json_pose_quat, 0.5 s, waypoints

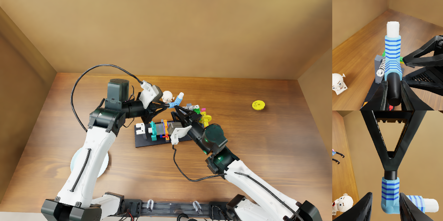R 332 12 320, 76 65 -1, 30 -33 89, 32. L 340 60 341, 38 -82 -42, -88 -46 11, 16. Camera 12 40 895, 49 1 -87, 3 -100 0
{"right": {"position": [0.332, 0.012, 0.320], "rotation": [0.138, 0.439, 0.561, 0.688], "gripper": 0.032}, "left": {"position": [0.340, 0.060, 0.341], "rotation": [0.317, 0.735, -0.413, 0.434], "gripper": 0.016}}

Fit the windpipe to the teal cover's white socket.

{"right": {"position": [0.317, -0.001, 0.324], "rotation": [0.136, 0.437, 0.558, 0.692], "gripper": 0.033}, "left": {"position": [0.343, 0.088, 0.338], "rotation": [0.260, 0.754, -0.399, 0.452], "gripper": 0.000}}
